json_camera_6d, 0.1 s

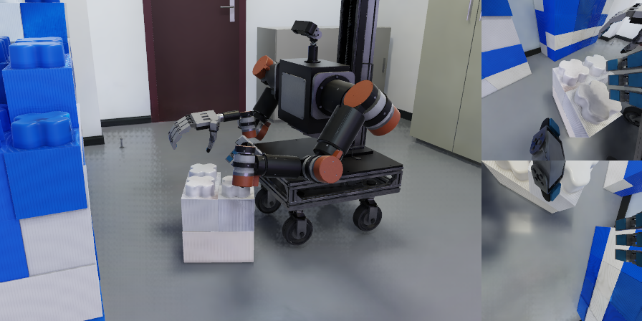R -205 -68 2033, -10 86 50, 97 19 -14, 131, tips -102 -37 149, -156 -191 133, -128 -210 130, -99 -228 129. L -10 61 1652, -65 73 19, -25 -45 86, 125, tips -104 40 146, -146 189 136, -116 203 136, -83 215 135. Camera 1041, 0 -94 -34
{"right": {"position": [-0.205, -0.068, 2.033], "rotation": [0.221, -0.471, 0.854, 0.970, 0.195, -0.144], "gripper": 0.131, "thumb": [-0.102, -0.037, 0.149], "index": [-0.156, -0.191, 0.133], "middle": [-0.128, -0.210, 0.130], "ring": [-0.099, -0.228, 0.129]}, "left": {"position": [-0.010, 0.061, 1.652], "rotation": [-0.716, -0.512, -0.473, -0.249, -0.446, 0.860], "gripper": 0.125, "thumb": [-0.104, 0.040, 0.146], "index": [-0.146, 0.189, 0.136], "middle": [-0.116, 0.203, 0.136], "ring": [-0.083, 0.215, 0.135]}}

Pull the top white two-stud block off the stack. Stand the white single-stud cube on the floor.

{"right": {"position": [-0.183, -0.045, 1.984], "rotation": [0.166, -0.533, 0.830, 0.985, 0.121, -0.120], "gripper": 0.132, "thumb": [-0.102, -0.037, 0.149], "index": [-0.156, -0.190, 0.134], "middle": [-0.129, -0.210, 0.130], "ring": [-0.099, -0.228, 0.129]}, "left": {"position": [-0.017, 0.055, 1.687], "rotation": [-0.745, -0.480, -0.463, -0.237, -0.459, 0.856], "gripper": 0.126, "thumb": [-0.104, 0.040, 0.146], "index": [-0.146, 0.189, 0.136], "middle": [-0.115, 0.203, 0.136], "ring": [-0.083, 0.215, 0.135]}}
